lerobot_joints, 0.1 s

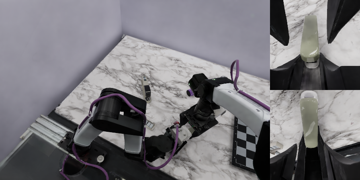R joints 39 114 88 -66 0 71, 253 -50 73, -3 -1 -100, -52 -86 3, 53. L joints -70 121 30 74 -37 -9, 236 -42 19, 83 -51 -23, -52 -85 -2, 29. Camera -111 -6 726, 54 29 -79, 47 -88 -1
{"right_j1.pos": 39.4, "right_j2.pos": 114.4, "right_j3.pos": 88.3, "right_j4.pos": -65.6, "right_j5.pos": -0.1, "right_j6.pos": 70.7, "right_grip.pos": 63, "left_j1.pos": -69.8, "left_j2.pos": 120.8, "left_j3.pos": 30.2, "left_j4.pos": 74.1, "left_j5.pos": -37.4, "left_j6.pos": -9.0, "left_grip.pos": 34}

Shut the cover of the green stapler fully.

{"right_j1.pos": 39.3, "right_j2.pos": 113.9, "right_j3.pos": 89.5, "right_j4.pos": -66.5, "right_j5.pos": 0.5, "right_j6.pos": 70.5, "right_grip.pos": 64, "left_j1.pos": -69.8, "left_j2.pos": 120.8, "left_j3.pos": 30.2, "left_j4.pos": 74.1, "left_j5.pos": -37.4, "left_j6.pos": -9.0, "left_grip.pos": 0}
